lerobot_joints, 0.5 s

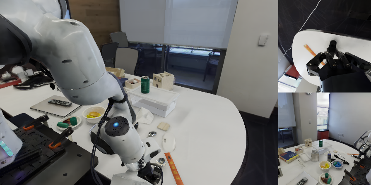R joints -83 57 23 -125 22 196 -105, 285 -469 23, 29 -18 -94, -13 97 -22, 31. Camera -72 -651 614, 76 48 -43, 53 -85 -2
{"j1.pos": -82.7, "j2.pos": 57.2, "j3.pos": 22.6, "j4.pos": -124.7, "j5.pos": 21.9, "j6.pos": 196.4, "j7.pos": -104.7, "grip.pos": 35}

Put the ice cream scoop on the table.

{"j1.pos": -82.5, "j2.pos": 56.9, "j3.pos": 22.3, "j4.pos": -125.2, "j5.pos": 22.1, "j6.pos": 196.3, "j7.pos": -104.6, "grip.pos": 0}
